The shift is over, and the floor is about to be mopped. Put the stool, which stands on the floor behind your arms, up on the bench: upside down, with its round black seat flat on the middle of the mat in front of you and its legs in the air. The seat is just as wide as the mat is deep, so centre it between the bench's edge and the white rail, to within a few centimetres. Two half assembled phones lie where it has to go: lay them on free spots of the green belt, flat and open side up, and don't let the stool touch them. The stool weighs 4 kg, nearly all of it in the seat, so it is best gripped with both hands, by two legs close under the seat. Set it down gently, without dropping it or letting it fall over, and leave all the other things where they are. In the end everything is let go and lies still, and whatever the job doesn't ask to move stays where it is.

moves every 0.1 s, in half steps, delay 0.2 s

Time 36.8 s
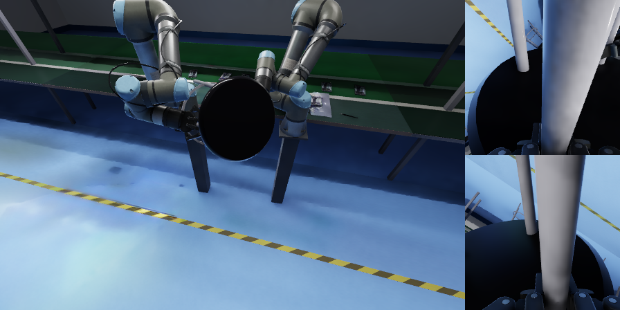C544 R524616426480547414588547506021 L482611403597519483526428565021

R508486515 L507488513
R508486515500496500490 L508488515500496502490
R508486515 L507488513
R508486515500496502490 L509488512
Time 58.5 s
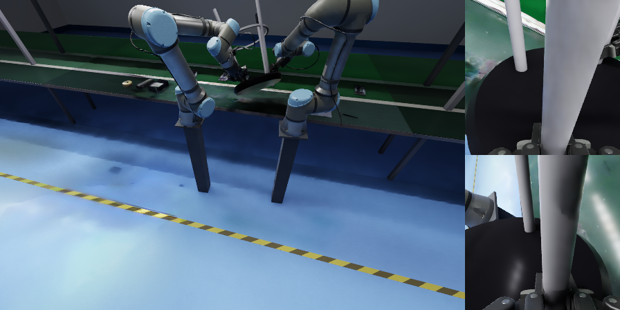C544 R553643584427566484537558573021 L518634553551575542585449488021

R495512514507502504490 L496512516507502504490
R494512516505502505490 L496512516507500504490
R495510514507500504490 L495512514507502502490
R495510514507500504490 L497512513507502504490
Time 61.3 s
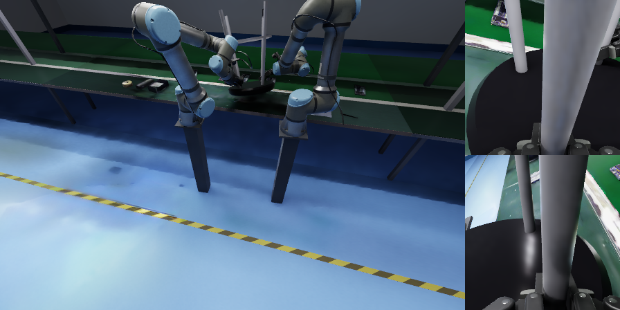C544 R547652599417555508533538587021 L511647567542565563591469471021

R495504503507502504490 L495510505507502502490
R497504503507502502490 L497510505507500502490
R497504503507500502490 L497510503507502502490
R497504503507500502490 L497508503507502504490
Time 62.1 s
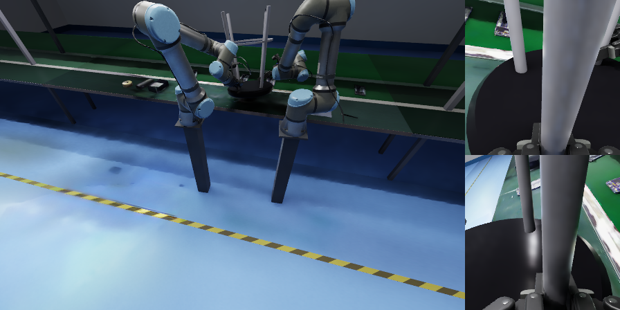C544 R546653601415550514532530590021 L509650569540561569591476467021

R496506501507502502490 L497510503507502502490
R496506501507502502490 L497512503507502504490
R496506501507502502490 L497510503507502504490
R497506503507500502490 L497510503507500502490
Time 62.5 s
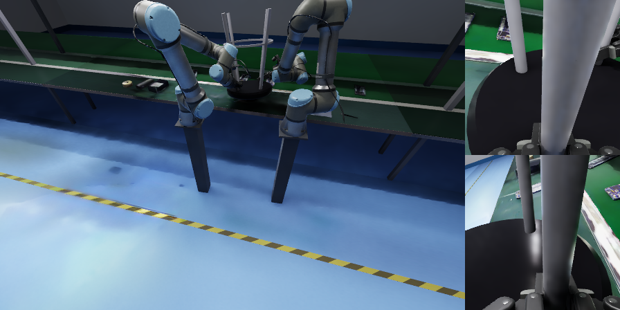C544 R545654602414548516532527591021 L509652570540558571592479466021

R496506501507500502490 L497510503507500502490
R498506500507500502490 L497512503507500502490
R498506500507500504490 L497512503507502504490
R496508501507500504490 L496514501507502502490
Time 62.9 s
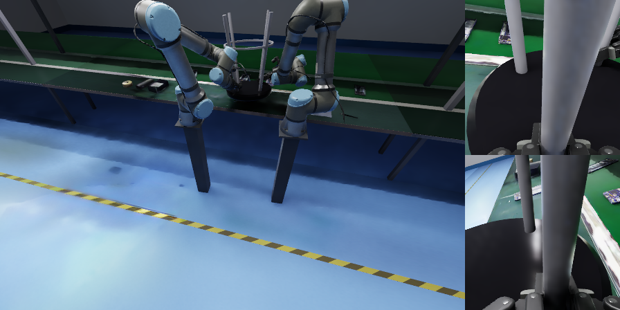C544 R544655602413546518532524592022 L508653571539556574592483465021

R496508501507500502490 L496514501507502502490
R496506501507502502490 L498514500507500502490
R498510500507502502490 L498514500505500505490
R498512499507500502490 L498516500505500503490
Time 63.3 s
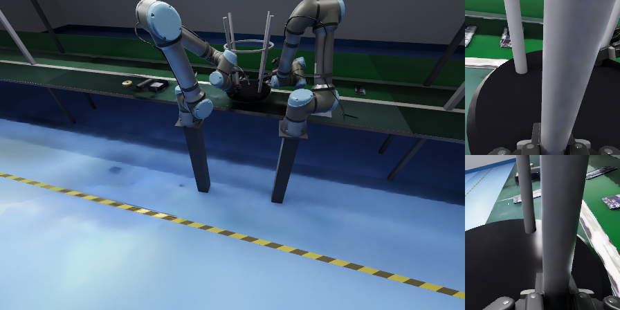C544 R543656603412543520531520593021 L507656571538553576592486464021

R498514499507500502490 L496518501505502503490
R498514499507500502490 L496520501507502502490
R498516499 L496522501507500502490
R498516499504500501490 L498522500507500502490
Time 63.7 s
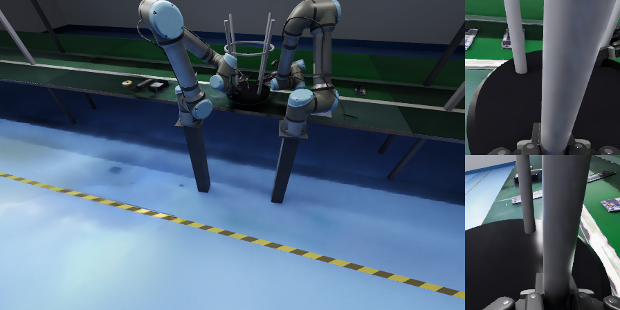C544 R543659603411540523532516593021 L506659572538550578592489462021

R498520499504500501490 L498524500
R498522500 L498526500
R498520500502500501490 L500524500
R500516500 L500520500502500501490
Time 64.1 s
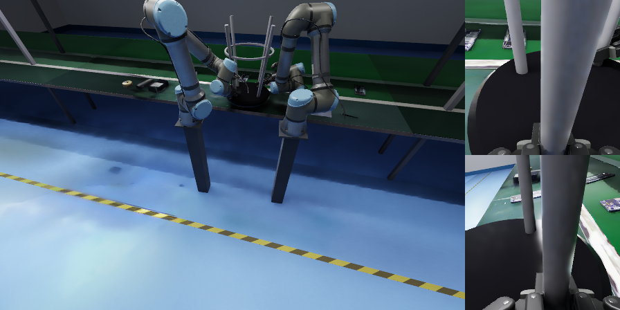C544 R543662603411539524532514594021 L506662572537548579592491462021

R500512498 L500514500
R500508498 L500510500
L500506500
hold
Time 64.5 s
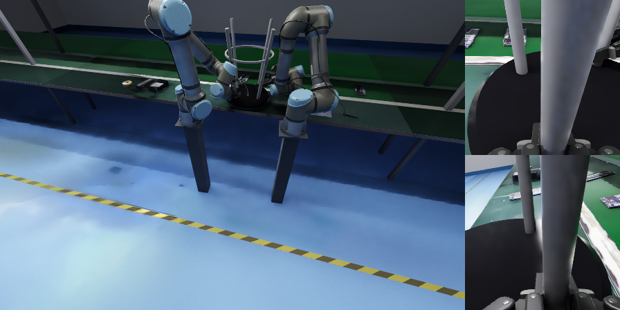C544 R543665603411539524532514594021 L506666572537548580592492462021

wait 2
R500500500 L502502500
R500502500 L502504500
hold
R500504500 L500504500
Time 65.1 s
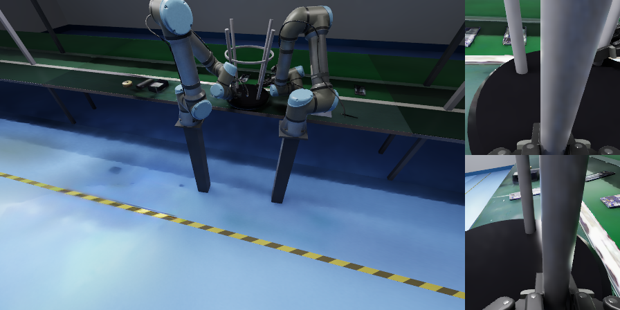C544 R542666603411539524532514594021 L506666572536548580592493462021

R500504500 L500504500
R500504500
R500504500 L500504500
R500506500 L502504500
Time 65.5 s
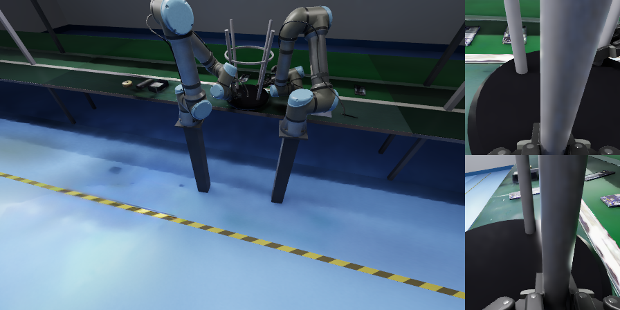C544 R542666603411539524532514594021 L506667572537548580592492462021

R500506500 L502504500
R500504500 L500504500
R500504500 L500504500
hold
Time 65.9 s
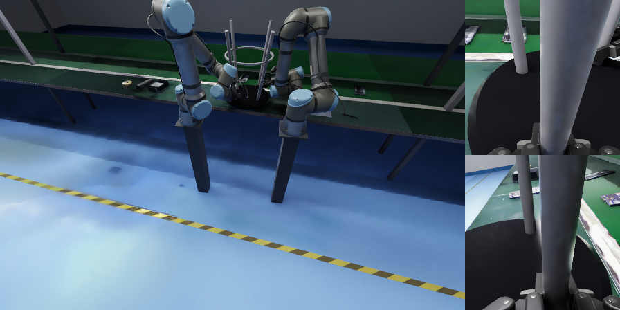C544 R542667603411539524531514594021 L506668572536548580592493462021

R500504500 L500504500
R500504500 L500504500
R500504500
R500506500 L502504500
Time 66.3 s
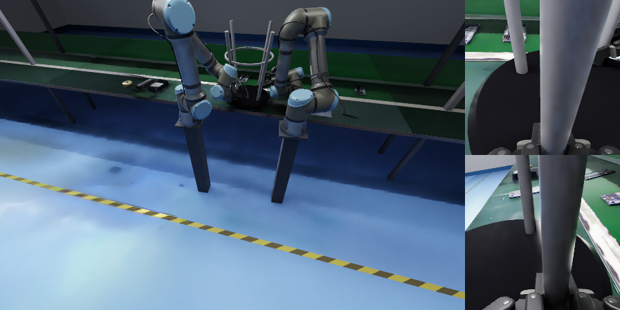C544 R542668603411539524531514594021 L506669572537548580592492462021

R500500500 L500500500
hold
L500498498
hold
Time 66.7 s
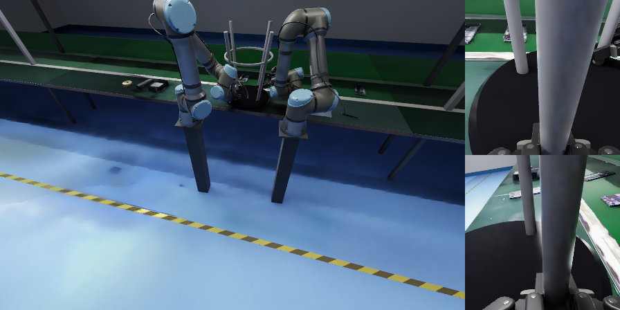C544 R542668603411538524531513594021 L506669572536548580592493462021

hold
hold
hold
R500500500502500500540 L498500500500500500540
R500500500502500500540 L498502500500500500540
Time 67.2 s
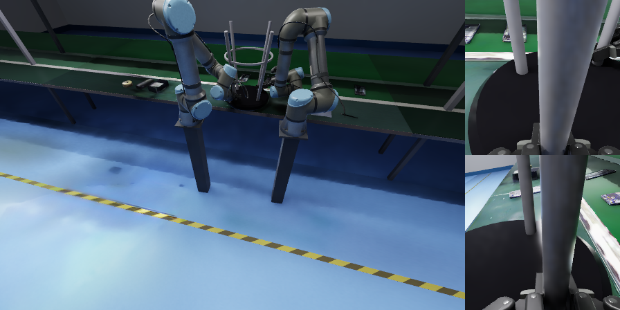C544 R542668603411539524531514594021 L506669572537548580592492462021

R500500502502500500540 L498500500500500500540
R500504500498500500533 L499504496500500500533
R500502500498500500520 L500502498499500502521
R500502500500500500507 L500502498500500500509
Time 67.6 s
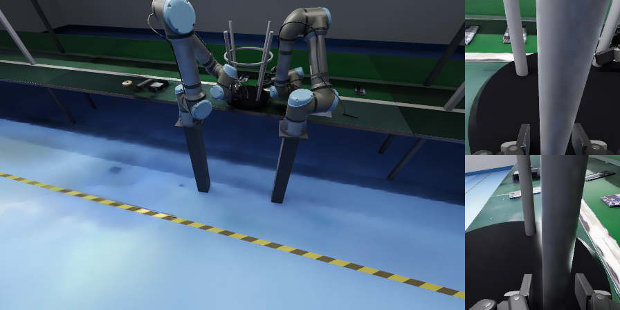C544 R542668603411538524531513594051 L506668572537547580592492462050

hold
hold
hold
hold
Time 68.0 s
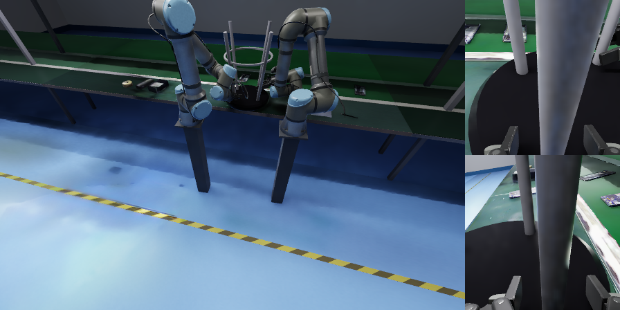C544 R542668603411538524531513594065 L506669572537547580592492462065

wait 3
R517490496 L495492489
R535482491 L490484478
R554466486 L482472461
R562460482 L480466455
R564446482 L477458450
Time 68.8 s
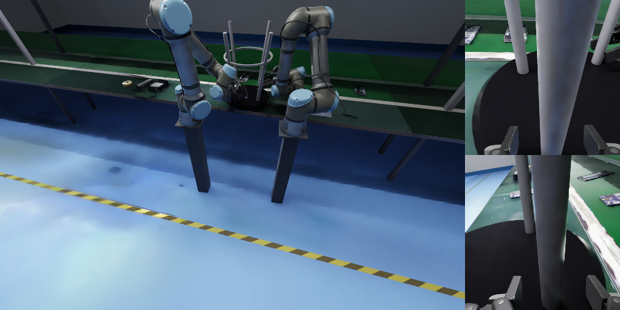C544 R546666602411539524531513594065 L504667569537548580592492462065

R560438485 L480456452
R554430486 L480450453
R550430487 L480448455
R531454492 L487466472
